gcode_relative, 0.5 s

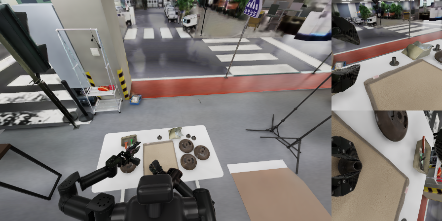R 399 61 34, 62 45 -64, 58 -81 0, 24. L 545 168 181, 77 -45 -45, -39 23 -89, 45. Camera -67 -39 1278, 69 -4 -73, -5 -100 0

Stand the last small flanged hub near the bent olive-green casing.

T1 G91 G1 X5.0 Y-3.0 Z46.9 A-0.1 B0.1 C-0.2 S0.0
T2 G91 G1 X0.0 Y0.0 Z0.0 A0.0 B0.0 C0.0 S46.0
